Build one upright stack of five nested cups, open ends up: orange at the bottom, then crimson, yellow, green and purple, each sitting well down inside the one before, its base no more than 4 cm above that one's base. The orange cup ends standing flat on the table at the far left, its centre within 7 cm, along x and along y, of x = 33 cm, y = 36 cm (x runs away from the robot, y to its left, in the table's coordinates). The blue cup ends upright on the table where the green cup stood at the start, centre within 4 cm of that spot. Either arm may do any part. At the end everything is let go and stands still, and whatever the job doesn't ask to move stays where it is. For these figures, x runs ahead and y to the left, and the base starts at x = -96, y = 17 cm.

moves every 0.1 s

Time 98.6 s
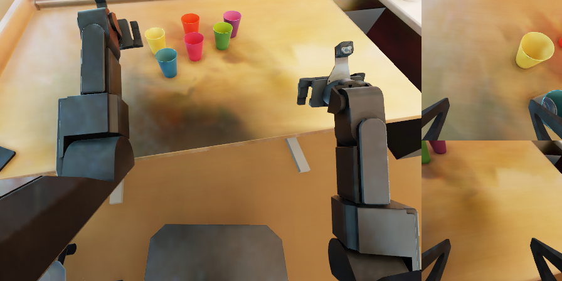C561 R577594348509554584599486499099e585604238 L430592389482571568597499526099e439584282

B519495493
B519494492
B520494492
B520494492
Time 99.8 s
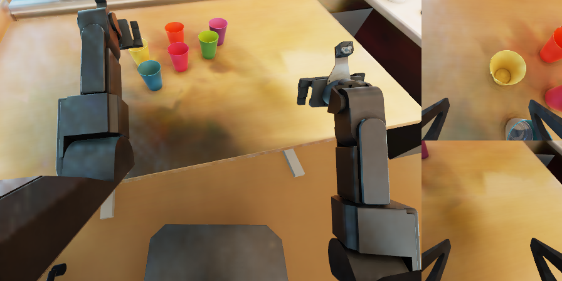C561 R572594351508554584599486499099e581604241 L426592391482571568597499526099e435585285

B519494493
B519494493
B520495493
B520495492
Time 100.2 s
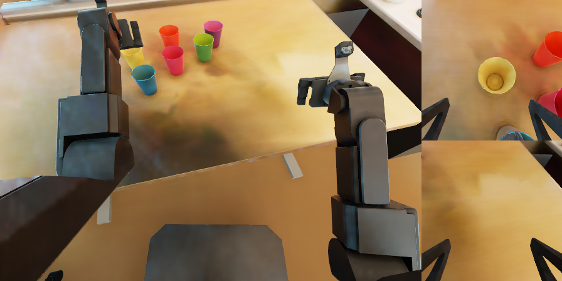C562 R574599347509554584599486498099e582608238 L428596389483571568597499525099e436589283

B520495492
B520495492
B520494492
B520494492
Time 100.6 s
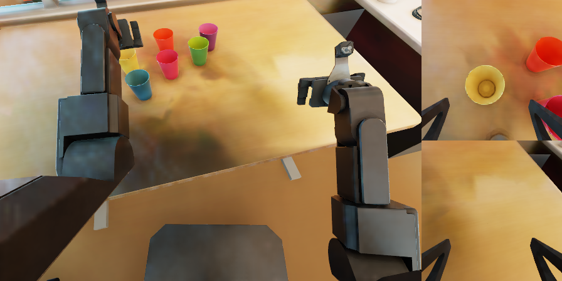C561 R573595353509554584599486498099e581605243 L427593395483571568597499525099e435586288

B520494492
B520494493
B520495493
B519495493
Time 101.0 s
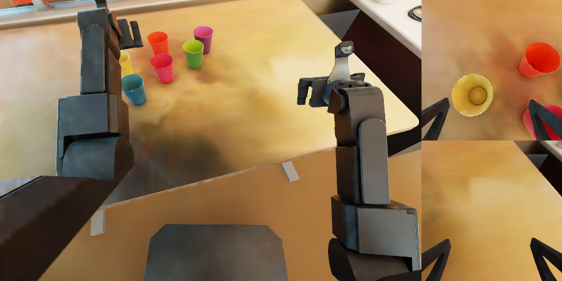C560 R574594352508554584599486500099e583604242 L427592391482571568596499527099e437585284

B519495492
B519495492
B520494492
B520494492
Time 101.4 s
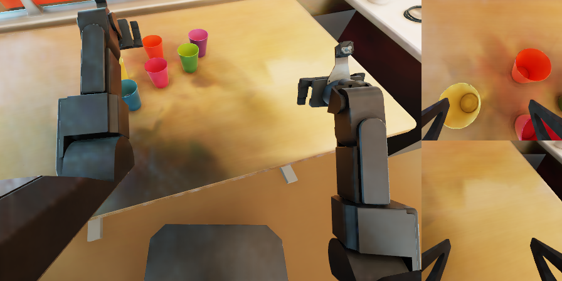C561 R577596349509554584599486498099e585606239 L431594390483571568597499525099e439587284

B520494492
B520494493
B520495493
B520495493
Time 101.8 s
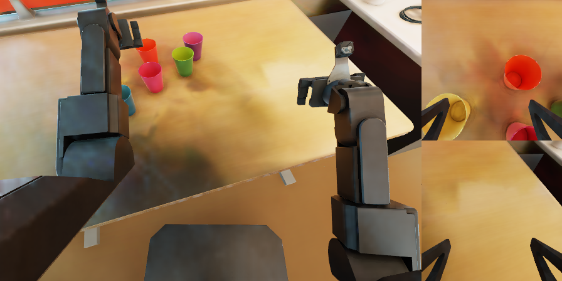C561 R571597350509554584599486499099e580606241 L425595391482571568597499526099e434587285

B520495492
B520495492
B520494492
B520494492
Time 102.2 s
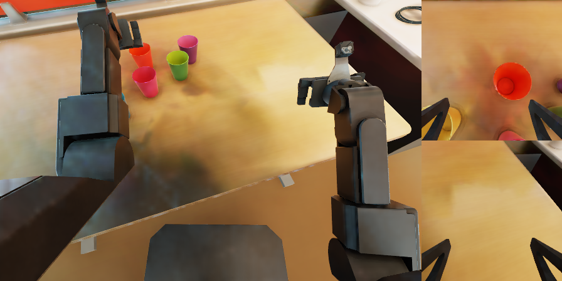C562 R576596348509554584599486498099e583606239 L429594390483571568597499525099e437587284

B520494492
B520494493
B520495493
B519495493
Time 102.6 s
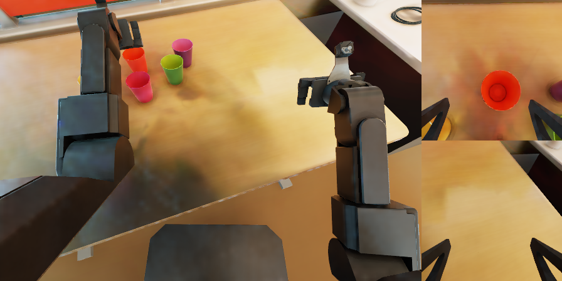C561 R574596353508554584599486500099e583606244 L427594393482571568596499527099e437587286

B519495492
B519495492
B520494492
B515496495
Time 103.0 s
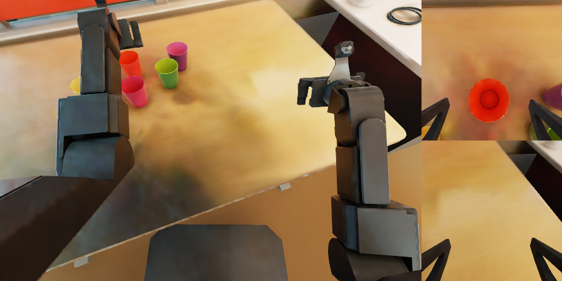C561 R575596350509554584599486499099e583606240 L429594391483571568597499525099e437587284

B510497497
B506498498
hold
hold
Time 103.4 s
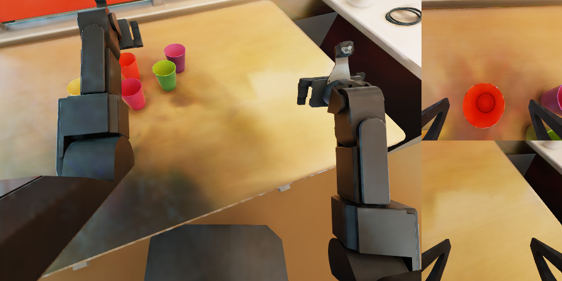C561 R574594350509554584599486498099e582604240 L428592391483571568597499525099e436585285

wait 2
L496508500
L492516500
L490527499
L488535497
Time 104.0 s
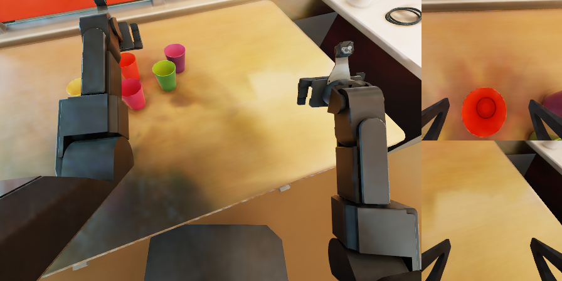C561 R574594350509554584599486498099e582604240 L426595393482569571597499525099e436585284

L490539494497500499500
L494538495497500499500
L496529496
L497522497
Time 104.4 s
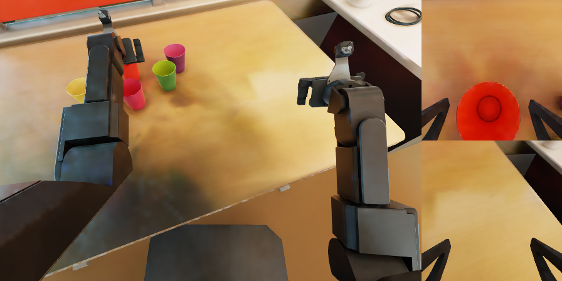C561 R574594350509554584599486498099e582604240 L425606392482570570597499525099e435586282

L498514497
L499510497
L499506497499500499495
L499506497499500499495
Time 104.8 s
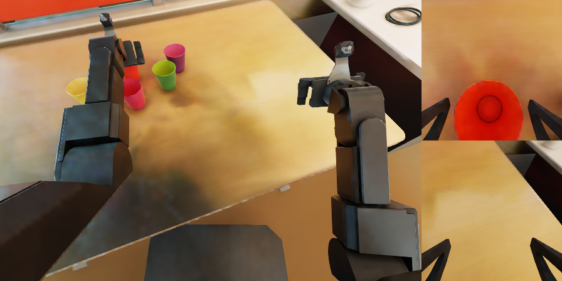C561 R574594350509554584599486498099e582604240 L425607392482570569597499525097e435586282

L499506497499500499490
L498506497499500499490
L498505498499500500490
L498502499500499500490
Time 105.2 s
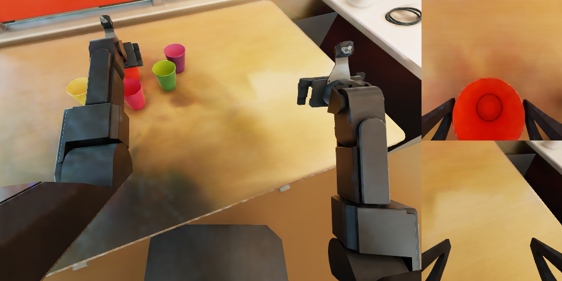C561 R574594350509554584599486498099e582604240 L425608392483571569597499525081e435587282

L498501499500499500490
L499501500500500500490
L499501500500500500490
L499501500500500500495
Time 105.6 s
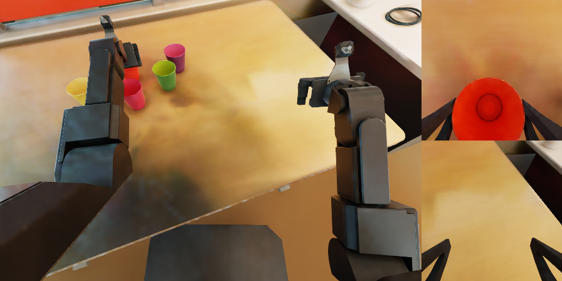C561 R574594350509554584599486498099e582604240 L425608392483571569597499525076e435587282

L499501500500500500495
L499501500500500500495
L500501500500500500505
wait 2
L500492500
L499482500
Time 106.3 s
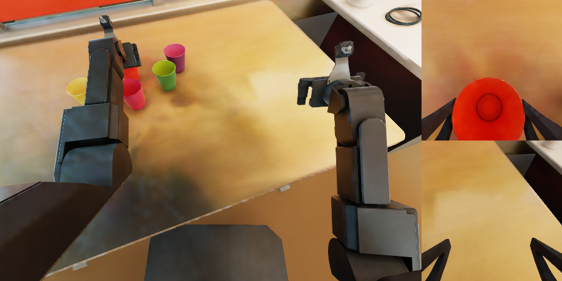C561 R574594350509554584599486498099e582604240 L424608391483572568597499525076e434587281

L489474498
L479468498
L458468493503496501500
L445472489503492501500
